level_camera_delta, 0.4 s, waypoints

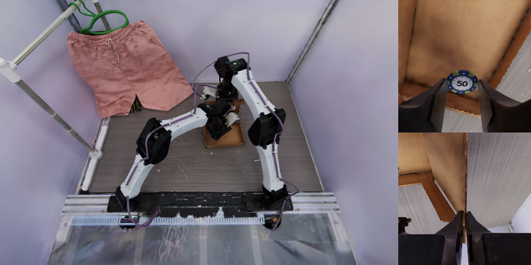R 149 680 568, -2 98 20, -9 -20 97, 1. L 78 806 444, 36 92 17, 43 0 -90, 39. Camera 855, -1 87 49, 100 1 0

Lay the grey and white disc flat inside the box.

R500501499500500500499 L498506498498501502496
